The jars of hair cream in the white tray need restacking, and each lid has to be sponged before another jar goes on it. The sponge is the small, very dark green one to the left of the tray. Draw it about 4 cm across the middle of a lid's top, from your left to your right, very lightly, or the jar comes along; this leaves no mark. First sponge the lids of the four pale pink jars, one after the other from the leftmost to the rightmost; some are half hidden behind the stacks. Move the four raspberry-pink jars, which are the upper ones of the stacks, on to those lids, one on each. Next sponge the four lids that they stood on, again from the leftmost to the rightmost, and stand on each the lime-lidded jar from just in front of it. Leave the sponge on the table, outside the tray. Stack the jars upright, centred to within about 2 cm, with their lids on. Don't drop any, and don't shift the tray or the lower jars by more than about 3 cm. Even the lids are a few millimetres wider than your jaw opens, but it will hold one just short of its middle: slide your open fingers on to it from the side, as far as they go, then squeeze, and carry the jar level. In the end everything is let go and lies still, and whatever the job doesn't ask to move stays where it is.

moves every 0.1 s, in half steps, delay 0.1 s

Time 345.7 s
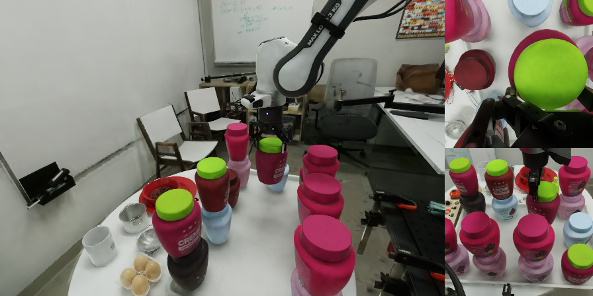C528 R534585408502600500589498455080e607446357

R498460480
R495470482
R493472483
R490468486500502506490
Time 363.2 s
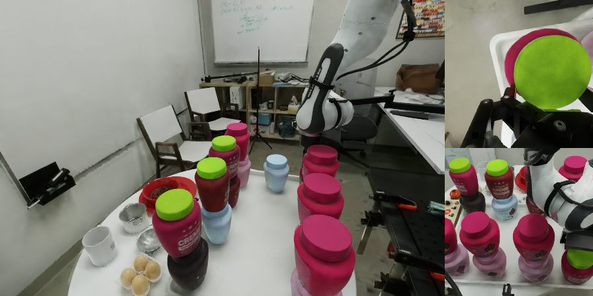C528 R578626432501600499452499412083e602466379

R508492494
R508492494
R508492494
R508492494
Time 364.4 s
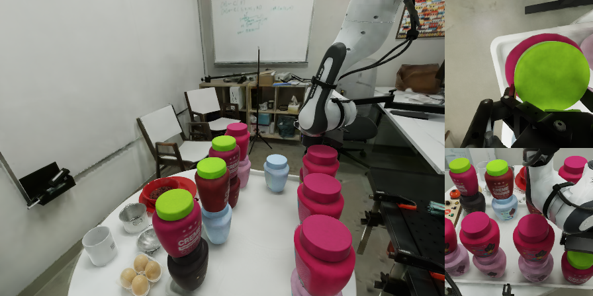C528 R580626431500600499452500412083e603465379

R503496497
R503496499
hold
hold
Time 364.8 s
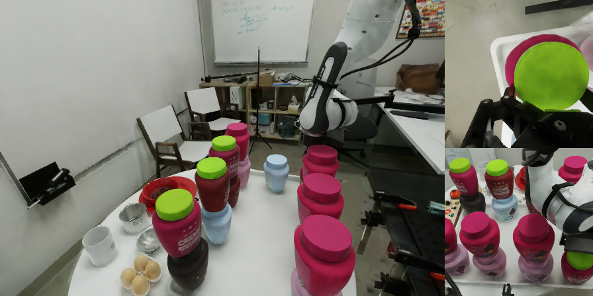C528 R580625431500600500452500412083e603464379

hold
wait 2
R499500502500500500460
R499500502500500500460
R500500500500500500460
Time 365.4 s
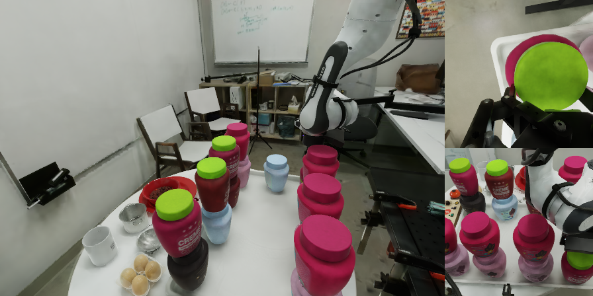C528 R580625431500600500452500412082e603464379

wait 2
R500498500
R500484500
R500470500
R499442502
R499414502
R496386505
R496368505
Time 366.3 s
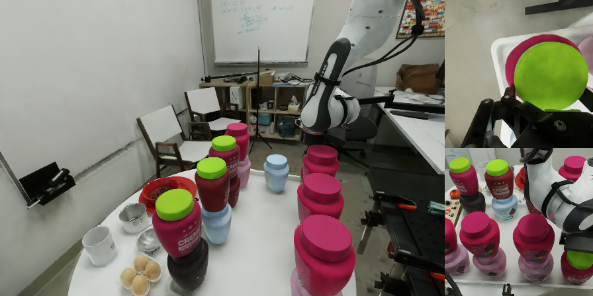C528 R581619431500600499454499411082e606459375

R497362503
R494362498
R493366496
R492370493
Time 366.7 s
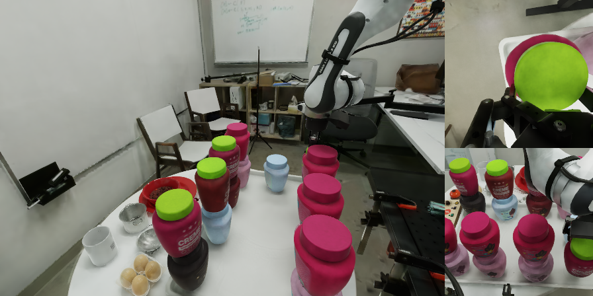C528 R581605432500600499454499411082e610451368

R491372495
R490372497
R490380497
R490390499
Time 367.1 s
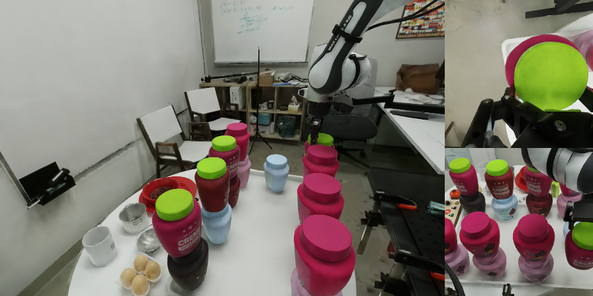C528 R581589431500600499455499411082e617443359

R490416499
R490442499
R489460501
R489472503
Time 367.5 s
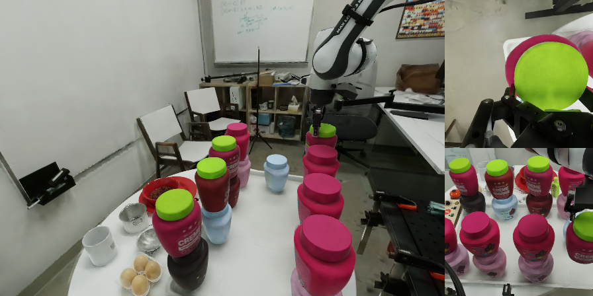C528 R582584430500600499454499411082e620440354

R486474506
R485472508
R484472510
R487476508
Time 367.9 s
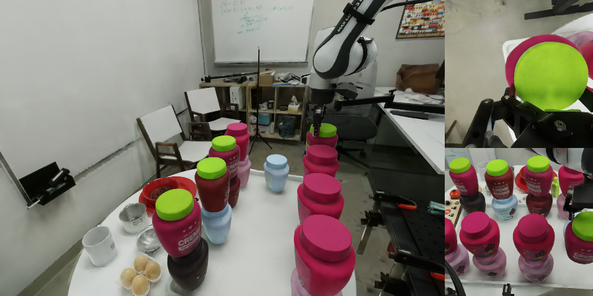C528 R581582430500600500453500412082e620439353

R493484508
R498494506
R501502503
R502508501
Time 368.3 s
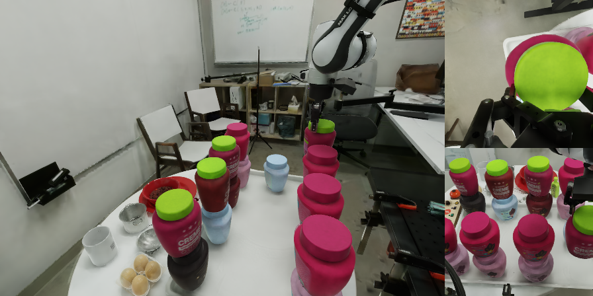C528 R580580431500600500452500412082e621439352

R502508501
R499508502
R499508502
R499508502
R499506502
R499504502
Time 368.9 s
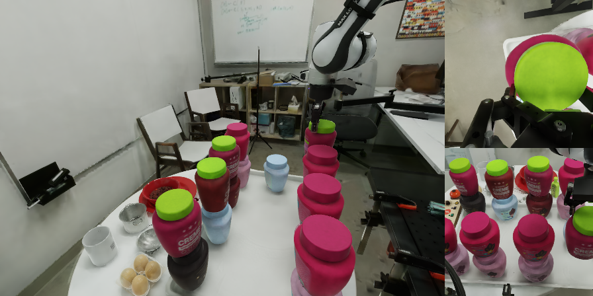C528 R580580431500600499452499412082e621439352

R499502504
R496500505
R496500505
R497500503
hold
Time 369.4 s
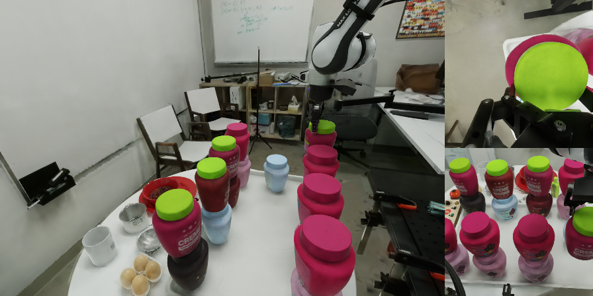C528 R580580431500600499452500412082e620439353

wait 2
R482500509
R465502518
R443502528
R426504535
R417506537
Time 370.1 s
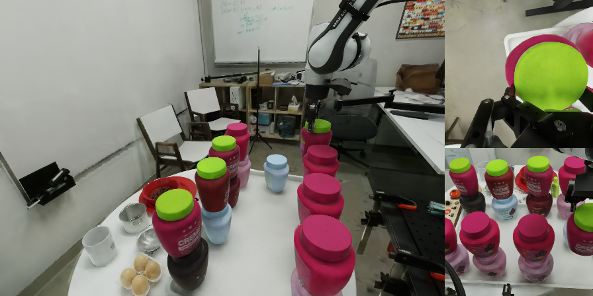C528 R573580435500600502454501411082e617441355

R413508535
R414508533494502498490
R416508534494504498490
R416506534494504500490
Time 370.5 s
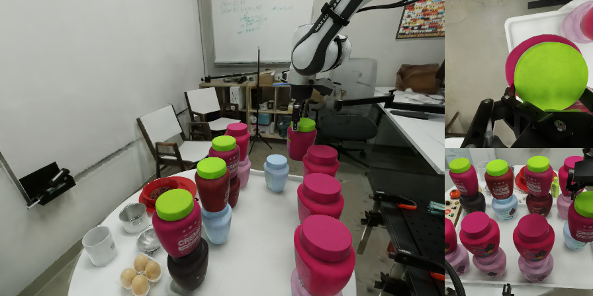C528 R563581440500600502454502411082e612445359

R418506535494504500490
R438506522494504500490
R444510518494504500490
R451514514494504500490
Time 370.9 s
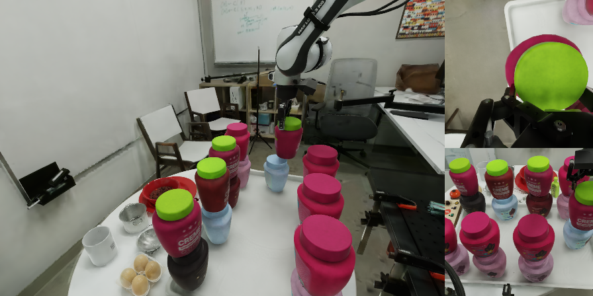C528 R552581446500600503455503411082e606450363

R454514513492504499490
R462512507494506500490
R470518503494506500490
R478520497494504500490
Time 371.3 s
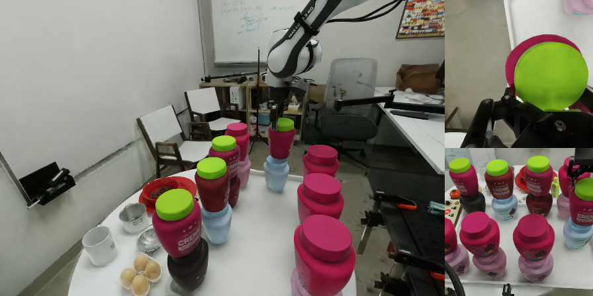C528 R548583448501600503454503411082e603453365

R485522495494504500490
R487522494493504502490
R487520494493504502490
R487516494493504502490
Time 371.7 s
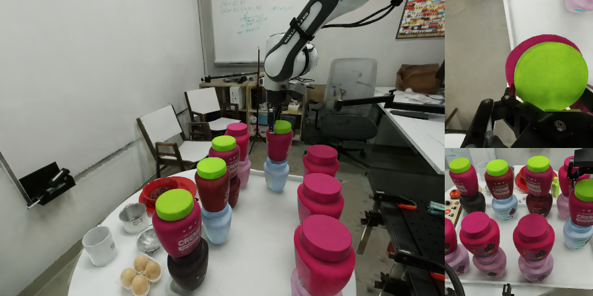C528 R547586448501600502454502411082e601455367

R489514494495504503490
R492514493495504503490
R492510493495504503490
R492506493495504503490
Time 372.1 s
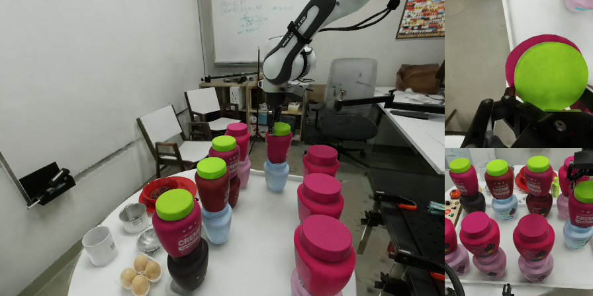C528 R546588449501600502454502411082e600456368

R492504493495504503490
R492504493495504503490
R494504492495504503490
R494504492495504503490
R494504492
R496504492
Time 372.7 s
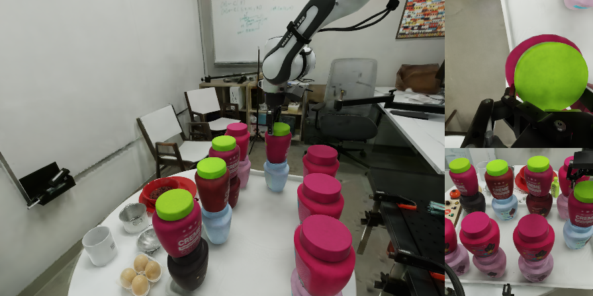C528 R546588449500600501452501412082e600456368

R498504493
R500504494
R500504494
R500504494
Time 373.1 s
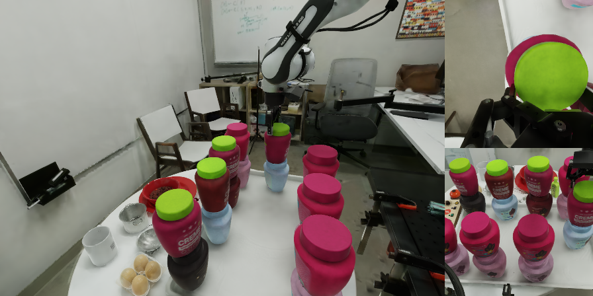C528 R545588448500600500452500412082e600456368

R502504494
R502504494
R501504496
R501504496
R501504496
R501504496
R501504496
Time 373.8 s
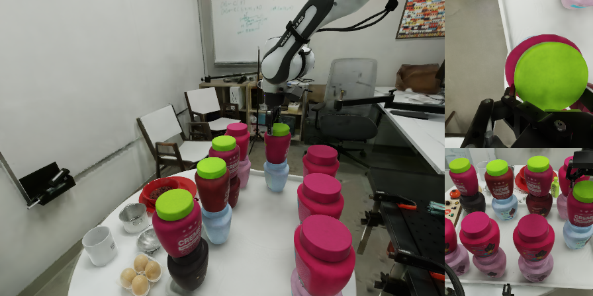C528 R545588448500600500452500412082e600456368

R501504496
R503504497
R503504497
R503502497500500500514
R503502497
R503502497
R503502499
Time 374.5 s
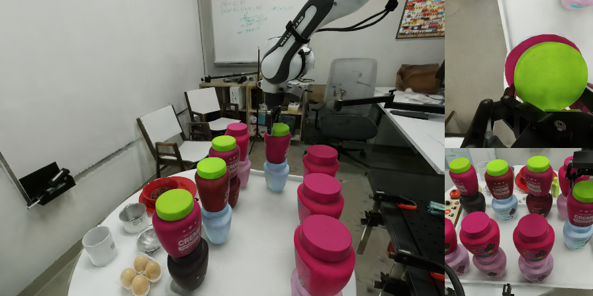C528 R545588448500600500452500412083e600456368

R504502499
R504502499
R504502499
R504502499
R504502499
R504502499
R499502502
R494502506
R489500509
R484500512
R478500516
R477500518
R478500516
R480500517
R482500515
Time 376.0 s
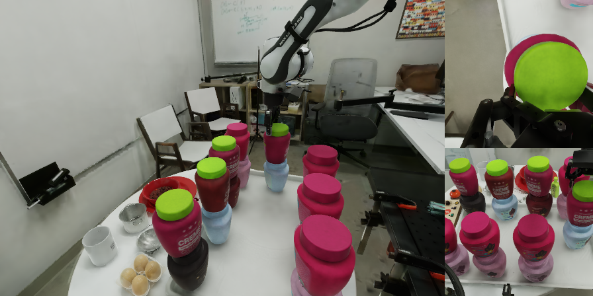C528 R544588448500600499452499412083e599457368

R482500515
R482500515
R485500514
R490500512
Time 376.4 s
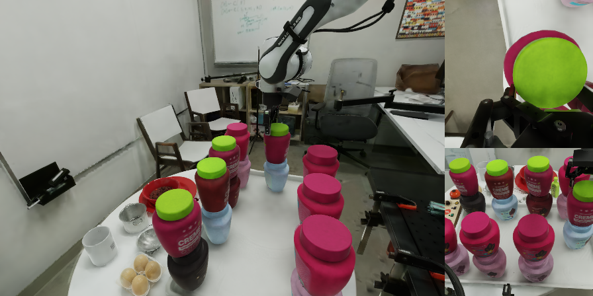C528 R542588449500600499453499412083e599458369

R498500508
R503500505
R505500504
R506498502
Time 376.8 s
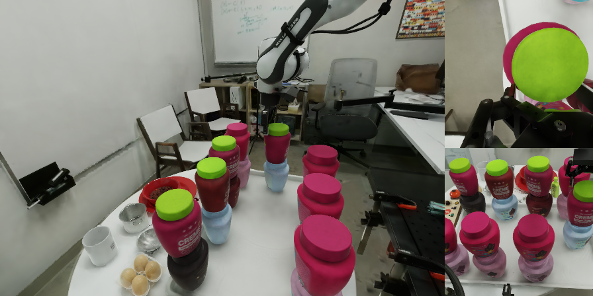C528 R541588450500600499453499412083e598459369

R506498502
R506498502
R506498502
R504498501
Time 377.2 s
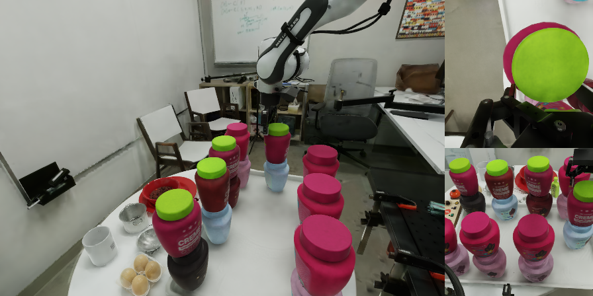C528 R542588450500600500452500412083e598459369

hold
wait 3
R498480499
R496462501
R496434501
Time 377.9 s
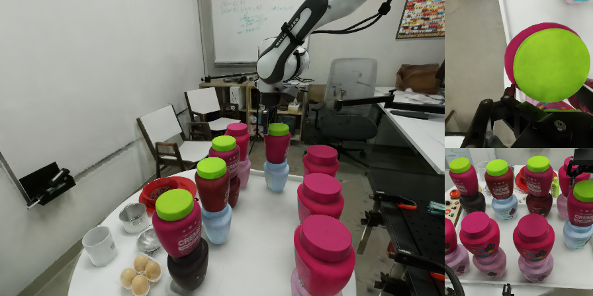C528 R541587450500600500452500412083e599457368

R498410499
R507404492
R516408482
R522418476
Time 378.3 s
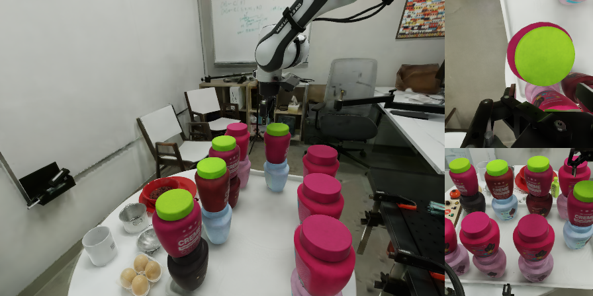C528 R540576451500600500452500412083e601454366

R527426469
R531432464
R531432462
R528440465
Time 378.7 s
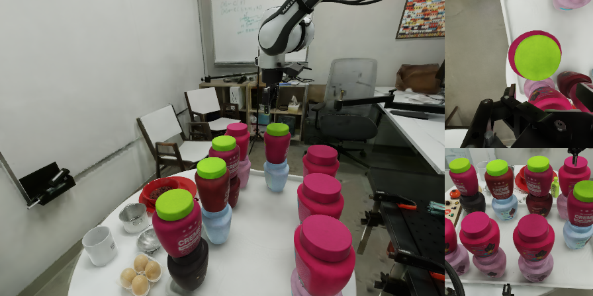C528 R543565448500600500452500412083e605449361

R525450468
R521468475
R517484480
R513494485
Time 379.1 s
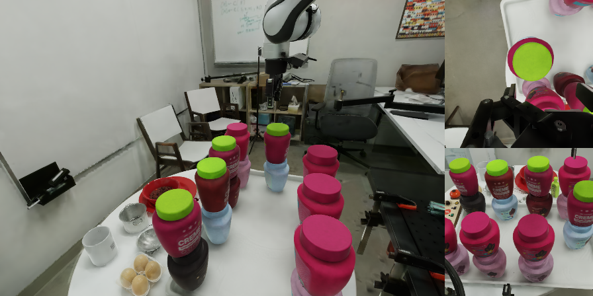C528 R545559446500600499452499412083e609445358

R510500488
R509500490
R507498490
R507496492
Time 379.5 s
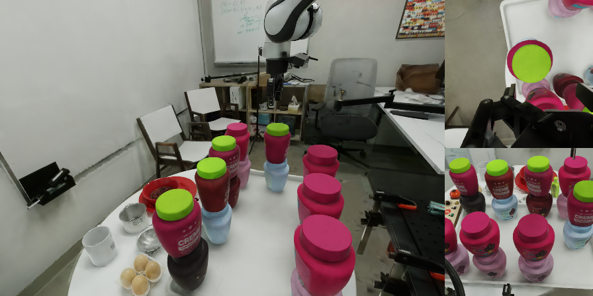C528 R545559445500600499452499412083e609445358

R504496495
R503496497
hold
hold
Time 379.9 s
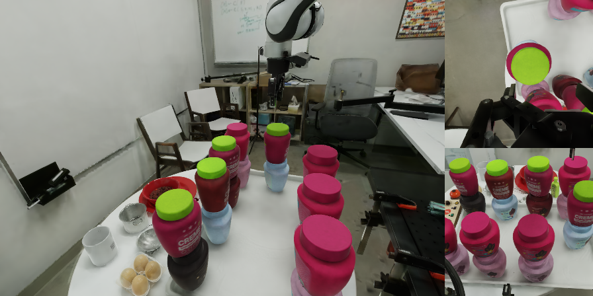C528 R546559444501600499452500412083e610444357

R497502503
R496504505
R496502505
R496502505
R497504503
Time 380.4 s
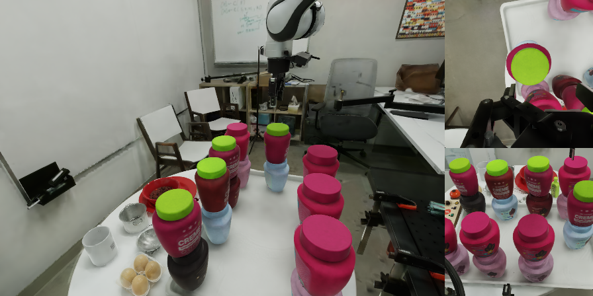C528 R546558444500600500452500412083e610444356

R497504503
R497504503
R497504501
R497502501
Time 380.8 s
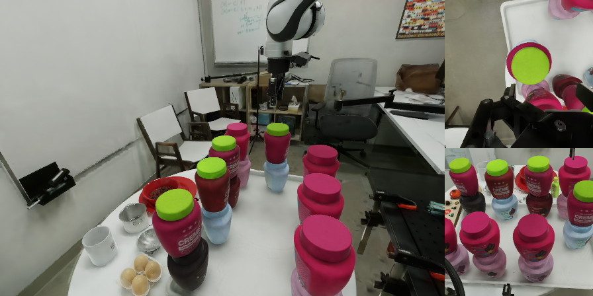C528 R546558444500600500452500412083e610444356

hold
hold
hold
hold
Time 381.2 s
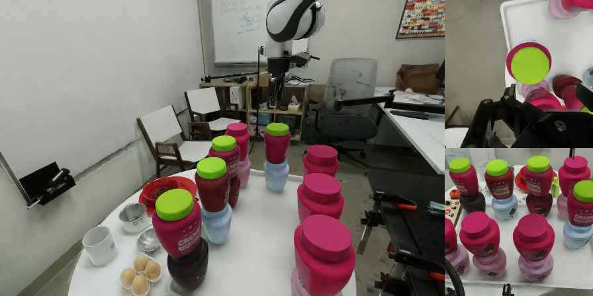C528 R546559444500600500452500412083e610444356

hold
hold
hold
hold
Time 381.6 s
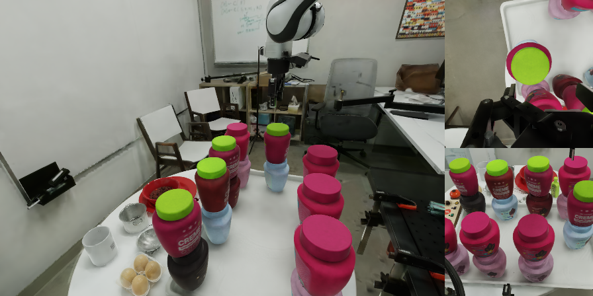C528 R546559444500600500452500412083e610444357

hold
hold
hold
hold
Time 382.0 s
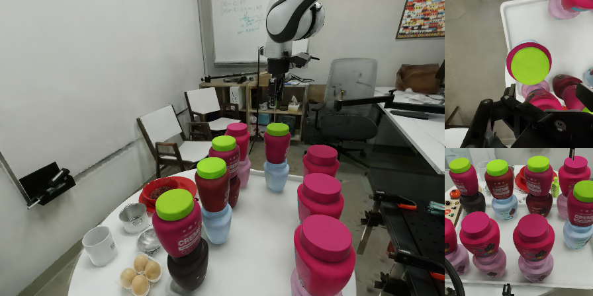C528 R546559444500600500452500412083e610444357

done
